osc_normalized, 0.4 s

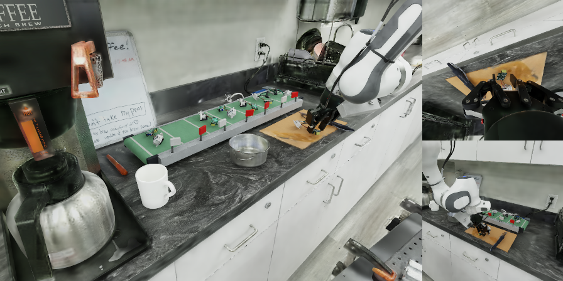R 519 -91 31, 32 -6 -95, 17 99 0, 46. Camera 46 625 425, 75 -45 -49, -52 -86 -1

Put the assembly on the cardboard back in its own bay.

[-0.002, 0.000, 0.005, 0.000, 0.000, 0.000, 0.04]
